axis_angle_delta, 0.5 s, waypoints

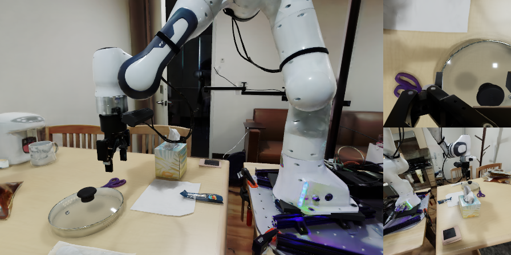R 563 76 150, 2 -1 -100, -1 100 -1, 80. Camera 233 599 408, 17 -96 -23, -99 -17 1

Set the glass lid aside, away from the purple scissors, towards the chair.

position: 6.6 4.6 0.6; rotation: 0.35 0.93 0.09 1.3; gripper: 8.0
